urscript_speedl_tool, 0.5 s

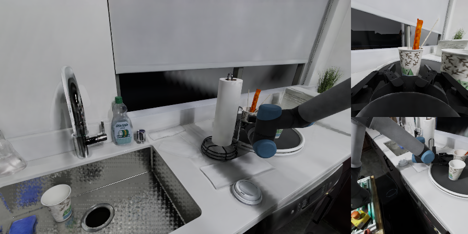R 403 379 808, 20 7 98, 98 0 -20, 85. Camera 459, 1 41 91, 100 -4 0

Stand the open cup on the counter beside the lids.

speedl(in_tool([0.000, 0.000, 0.052, 0.00, 0.00, 0.00]), a=5)
rq_move(0)
